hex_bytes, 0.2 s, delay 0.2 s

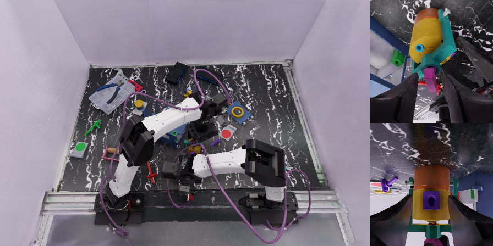R 20 907 353, 7 87 49, -99 -1 16, 48. L 24 839 399, 2 100 0, 46 -1 -89, 35. Camera 962, -1 87 50, 100 1 0

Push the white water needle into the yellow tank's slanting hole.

7CE7E67598228168086FC8058107467E382373998B
